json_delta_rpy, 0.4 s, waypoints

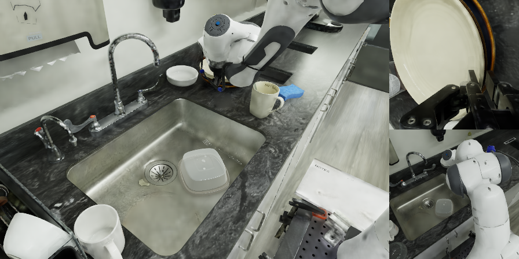R 655 -346 65, 25 -58 -78, -28 73 -63, 18. Camera 205 449 542, 44 -63 -64, -80 -60 5

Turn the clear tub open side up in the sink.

{"arm": {"position": {"x": -16.0, "y": 26.5, "z": 41.4}, "rotation": {"roll": 1.0, "pitch": 0.0, "yaw": -3.5}, "grip": 0.21}}
